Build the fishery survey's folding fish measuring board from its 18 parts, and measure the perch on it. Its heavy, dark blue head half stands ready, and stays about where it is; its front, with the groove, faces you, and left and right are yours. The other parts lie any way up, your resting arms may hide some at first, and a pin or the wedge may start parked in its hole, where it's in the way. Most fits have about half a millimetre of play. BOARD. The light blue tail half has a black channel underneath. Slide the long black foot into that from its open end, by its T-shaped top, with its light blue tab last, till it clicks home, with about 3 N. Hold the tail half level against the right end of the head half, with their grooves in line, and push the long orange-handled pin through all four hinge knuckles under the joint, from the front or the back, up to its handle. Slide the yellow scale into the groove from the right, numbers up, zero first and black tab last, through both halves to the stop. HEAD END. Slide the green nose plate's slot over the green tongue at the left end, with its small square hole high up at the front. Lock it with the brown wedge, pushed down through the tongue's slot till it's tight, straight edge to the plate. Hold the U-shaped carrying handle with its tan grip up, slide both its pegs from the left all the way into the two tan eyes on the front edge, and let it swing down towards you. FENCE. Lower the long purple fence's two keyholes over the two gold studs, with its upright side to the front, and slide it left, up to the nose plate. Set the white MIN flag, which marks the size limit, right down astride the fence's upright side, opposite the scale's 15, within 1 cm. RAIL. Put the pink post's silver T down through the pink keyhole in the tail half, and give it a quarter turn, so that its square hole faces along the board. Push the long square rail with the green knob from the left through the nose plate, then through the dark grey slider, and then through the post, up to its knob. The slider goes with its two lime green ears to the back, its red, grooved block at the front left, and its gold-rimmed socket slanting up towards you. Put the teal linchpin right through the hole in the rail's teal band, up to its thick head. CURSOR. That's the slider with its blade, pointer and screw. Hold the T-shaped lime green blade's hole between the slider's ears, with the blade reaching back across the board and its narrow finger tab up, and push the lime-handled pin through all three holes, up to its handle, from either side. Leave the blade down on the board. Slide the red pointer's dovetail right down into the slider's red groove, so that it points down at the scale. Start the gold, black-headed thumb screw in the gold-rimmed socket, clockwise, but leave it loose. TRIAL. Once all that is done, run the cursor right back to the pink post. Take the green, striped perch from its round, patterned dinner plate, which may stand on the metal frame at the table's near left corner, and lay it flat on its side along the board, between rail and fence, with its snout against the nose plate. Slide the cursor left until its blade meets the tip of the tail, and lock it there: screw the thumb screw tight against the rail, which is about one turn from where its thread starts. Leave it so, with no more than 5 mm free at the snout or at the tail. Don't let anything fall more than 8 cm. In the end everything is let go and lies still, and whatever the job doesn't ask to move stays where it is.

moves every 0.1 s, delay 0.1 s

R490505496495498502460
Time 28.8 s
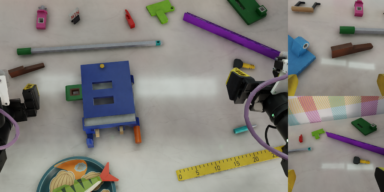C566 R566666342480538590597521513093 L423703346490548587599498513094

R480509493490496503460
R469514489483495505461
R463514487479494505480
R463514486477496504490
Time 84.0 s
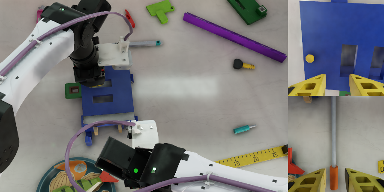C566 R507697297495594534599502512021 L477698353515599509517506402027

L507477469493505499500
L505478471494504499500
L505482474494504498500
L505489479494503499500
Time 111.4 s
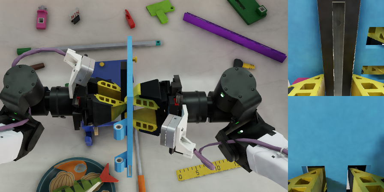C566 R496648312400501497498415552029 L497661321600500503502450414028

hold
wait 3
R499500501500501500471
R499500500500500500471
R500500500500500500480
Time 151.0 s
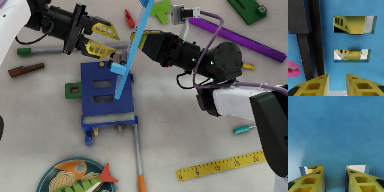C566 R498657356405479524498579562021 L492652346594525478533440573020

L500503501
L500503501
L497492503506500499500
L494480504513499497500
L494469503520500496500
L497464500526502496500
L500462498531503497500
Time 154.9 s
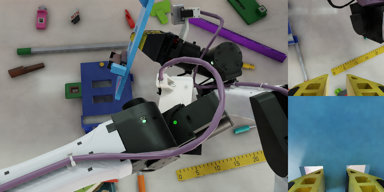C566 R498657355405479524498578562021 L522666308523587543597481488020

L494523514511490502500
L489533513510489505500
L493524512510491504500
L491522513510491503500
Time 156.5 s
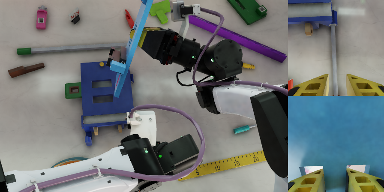C566 R498654357405478523498577564021 L504699306497589546600500508020

R488480528502510492490 L494499516509496502500
R488493533501513488490 L494499516509496502500
R486506538500515484490 L493500513507497502500
R485515540500516479490 L494501509505498502500
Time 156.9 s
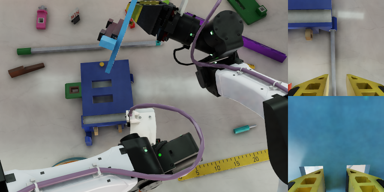C566 R496643366407481530509569571021 L504698308496587550600499510020

R487518538501516477490 L496501505503499502500
R489527533501515474490 L498500503
R491535528500513473490
R492540523500511471490
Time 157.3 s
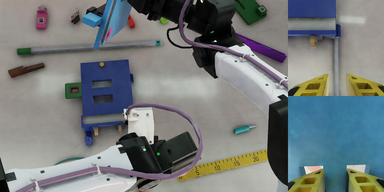C566 R494642377410495544532560573021 L503698310494585553599500511020

R493544519500508470490
R494548515500506469490 L500502499
R495553512499504469490 L500502499
R495560508498502468490 L500502499
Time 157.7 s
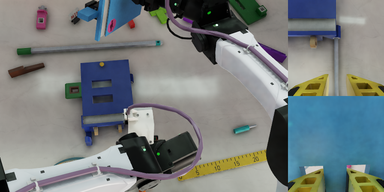C566 R495643384416512553553544573021 L503698310494584553599500511020

R496563505496500468490 L500502499
R498563500496498468490 L500502499
R499559497496496468490 L500502499
R501557493496494469490 L500502499
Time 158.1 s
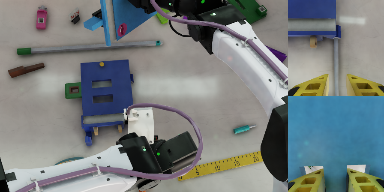C566 R497652387425533557565525572021 L503698310494584553599500511020

R502555491496493469490
R503555487495491469490
R504556484494490469490
R505556481493489470490
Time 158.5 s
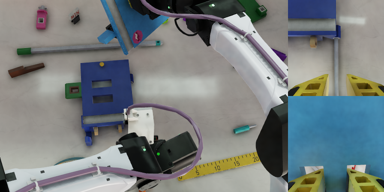C566 R500658387435551556567504574021 L503698310494584553599500511020

R506556478493488470490
R507555476492486470490
R508554475491485471490
R509552473490484472490
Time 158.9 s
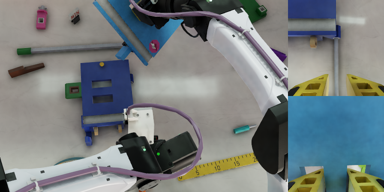C566 R504666383446566552560486579021 L503698310494584553599500511020

R511552470489484472490
R512552467487483472490
R513551465486482472490
R514551463485481473490
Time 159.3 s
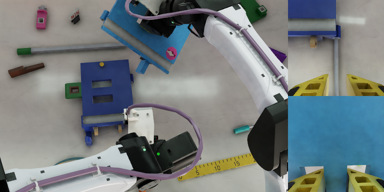C566 R508672379458579545545475586021 L503698310494584553599500511020

R516551461484481473490
R518551458483480474490
R518550456482480474490
R520550454480480475490
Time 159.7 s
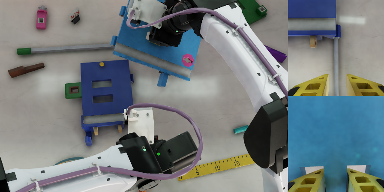C566 R514678373470589536525471592021 L503698310494585553599500511020

R521551451478480475490
R523554448476480476490
R524555446475482477490
R521552448476485480490
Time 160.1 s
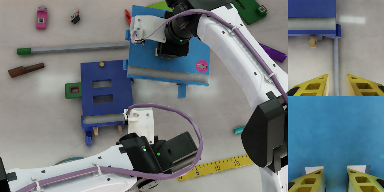C566 R519684367482595525505475597021 L503698310494585553599500511020

R519553449477489483490
R515550452478491486490
R513547455480493488490
R511539460482495490490
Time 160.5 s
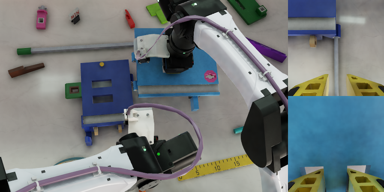C566 R523693360491598515494484599021 L503698310494585553599500511020

R509534464484496491490
R506530469486496493490
R504529471487497493490
R503530472488497494490
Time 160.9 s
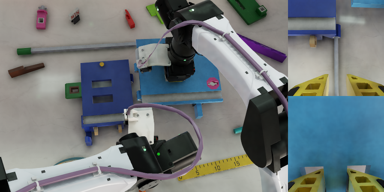C566 R524697357493599511492488599021 L503698310494585553599500511020

R502531472487498494490
R502531472487498494490
R502528472487498494490
R503528472487498494490
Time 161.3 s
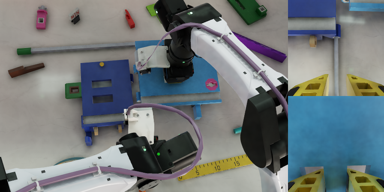C566 R524699358493599512492488599021 L503698310494585553599500511020

R504528470486498493490
R505528470486498493490
R505527470486498493490
R505527470486498493490
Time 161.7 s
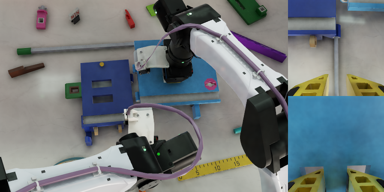C566 R523700358493599512491487599021 L503698310494585553599500511020

R505524473487499494490
R506518478489500495490
R507509483492500496490
R507506486493501497490
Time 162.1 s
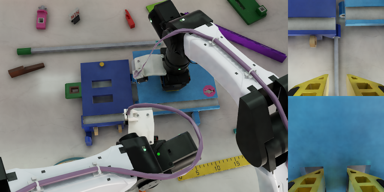C566 R523704354496600507489493599021 L503698310494585553599500511020

R506506488494500497490
R504505491495500498490
R503503494497500499490
R502503495
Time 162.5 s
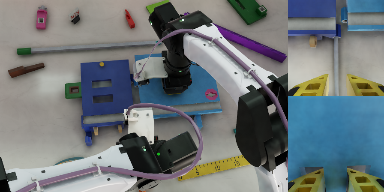C566 R524706352499600503490497599021 L503698310494585553599500511020

hold
R498499502
R498498502
R498499502
R498499502
R498499502
R498499502
R498499502
R498499502
R498499502
R497499501
R495499500500500500490
R492499499
R489499499
R489499499
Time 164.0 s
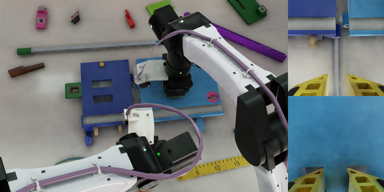C566 R525706350500600501489499599021 L503698310494585553599500511020

R491499500
R494499502
R494499502
R494499502
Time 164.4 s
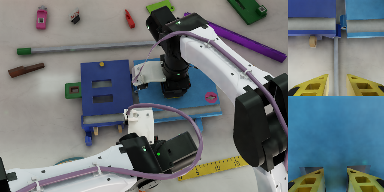C566 R524706350501600500488500599021 L503698310494585553599500511020

R494499502
R494499502
R495499502
R495499502
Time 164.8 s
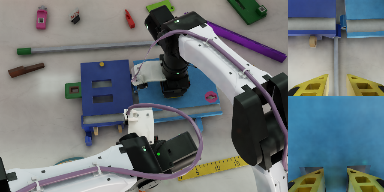C566 R524706350501600499488501599021 L503698310494585553599500511020

R495499502
R495499502
R494499502
R495499502
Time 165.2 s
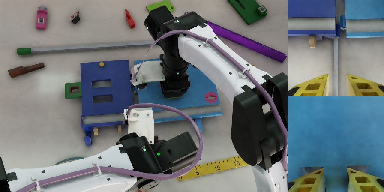C566 R524706350502600499489501599021 L503698310494585553599500511020

R496499502
R497499502
R497499502
R497499502
R497499502
R497499502
R497499502
R497499502
R497499502
R497499502
R498499502
R498499502
R498499502
R499499502
R499499502
R499499502
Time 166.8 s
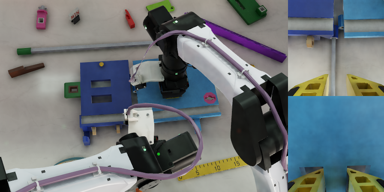C566 R523706349501600499489501599021 L503698310494585553599500511020

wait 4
R502499502
R505499503
R508499504501501501490
R508499504
R508499504
R509499503
R509499503
R508499503
R508499503
R508499503
R506499502
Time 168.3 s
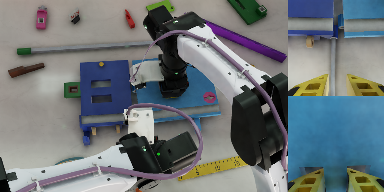C566 R523706350501600500489500599021 L503698310494585553599500511020

R506499500
R507500499
R506500499
R507500499
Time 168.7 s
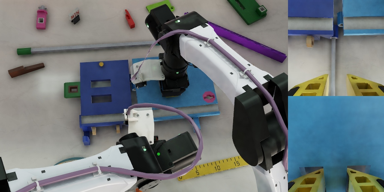C566 R523706350498600500489500599021 L503698310494585553599500511020

R506500499
R506500499
R506500499
R506500499
R506500499
R503501498
R500502496500499498490
R499502496
R499502496
R498502496
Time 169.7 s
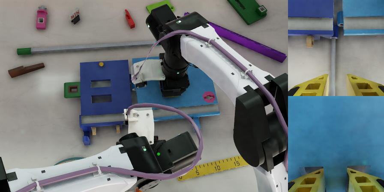C566 R523706350498600501489499599021 L503698310494585553599500511020

R498502495
R498502496
R498502496
R498502497
R497502498
R498502498
R498502498
R498502498
R498502497
R499502496
R499502496
R498502496
R498502496
R499502498
R499502499
R499502500
R499502501
R498502500
R497502499
R497502498
R497502496
R496502497
R494502498
R495502498
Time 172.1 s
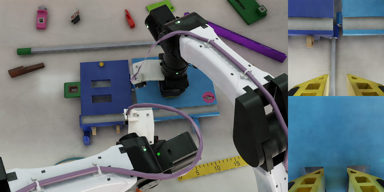C566 R522706350498600501490499599021 L503698310494585553599500511020

R496502498
R497502499
R497502499
R497502499
R497502499
R497502499
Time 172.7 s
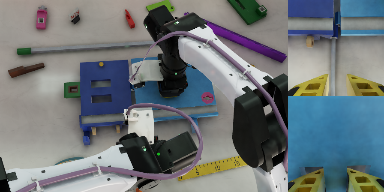C566 R522706350498600501490498600021 L503698310494585553599500511020

R499502499
R501502500
R502502500
R502502500
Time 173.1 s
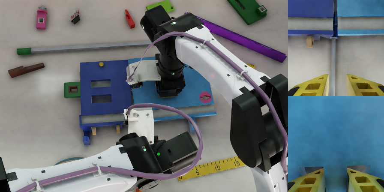C566 R520706350498600501489498599021 L503698310494585553599500511020

R502502500
R502501500
R502501500
R502501499
hold
R501501499
R498501499
R495501499
R492501498499500501490
R493500498
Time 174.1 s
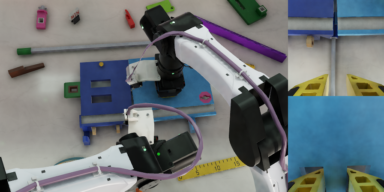C566 R520706350499600501489499599021 L503698310494585553599500511020

R494500499
R494499499
R494499499
R494499499
R494499499
R494499499
R494499499
R495499499
R495499499
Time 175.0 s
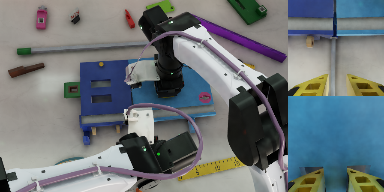C566 R520706350500600501490499599021 L503698310494585553599500511020

R495499499
R496499499
R496499499
R497499499
